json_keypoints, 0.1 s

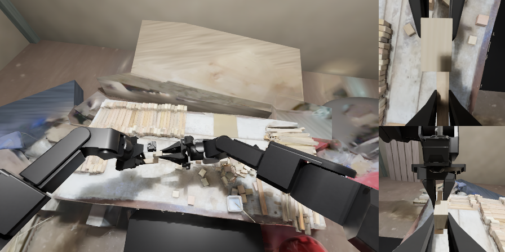R 423 117 210, -8 100 1, 100 8 0, 16. L 411 194 175, 3 -33 -94, -100 -9 0, 15. Base. Camera 217 28 756, 51 0 -86, 1 -100 1
{"right": {"points": [433.1, -2.7, 209.2, 404.9, 115.3, 210.5, 441.1, 118.4, 210.3]}, "left": {"points": [408.3, 234.1, 288.4, 394.0, 192.6, 175.3, 428.8, 195.8, 175.2]}, "base": [0.0, 0.0, 0.000]}

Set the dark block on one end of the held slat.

{"right": {"points": [432.7, -2.7, 208.4, 412.4, 116.0, 209.7, 432.4, 117.7, 209.7]}, "left": {"points": [408.3, 233.8, 288.4, 401.5, 192.9, 175.3, 421.4, 194.8, 175.2]}, "base": [-0.3, -0.1, 0.000]}
